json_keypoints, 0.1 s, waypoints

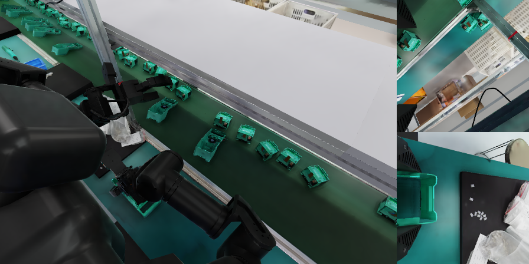R 162 167 40, 0 59 -80, 100 0 -1, 79. L 460 203 288, 93 -17 -33, 16 -61 77, 108. Camera 91 -263 764, 47 41 -78, 66 -76 0
{"right": {"points": [162.3, 95.4, 136.8, 112.7, 166.9, 40.4, 211.6, 166.4, 39.9]}, "left": {"points": [348.2, 223.1, 326.8, 469.8, 163.2, 337.2, 449.8, 241.8, 238.4]}}

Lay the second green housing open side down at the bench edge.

{"right": {"points": [162.7, 95.1, 136.6, 134.3, 165.5, 39.4, 191.6, 165.5, 39.5]}, "left": {"points": [349.0, 223.9, 327.2, 470.4, 163.3, 336.3, 449.7, 241.9, 237.7]}}
